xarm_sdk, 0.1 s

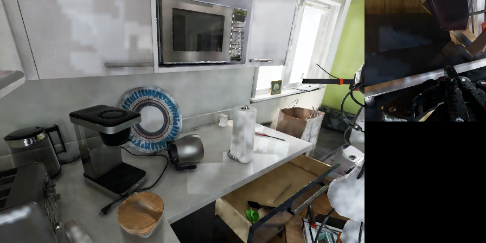R -20 -362 -46, 57 15 -81, 36 84 41, 0. Camera 324 535 568, 40 -84 -36, -90 -43 0
arm.set_servo_cartesian([-19.8, -362.4, -45.7, 153.3, 24.9, 144.5])
arm.set_gripper_position(0)

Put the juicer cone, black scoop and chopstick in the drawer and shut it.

arm.set_servo_cartesian([-30.1, -377.4, -80.3, 154.9, 24.7, 147.7])
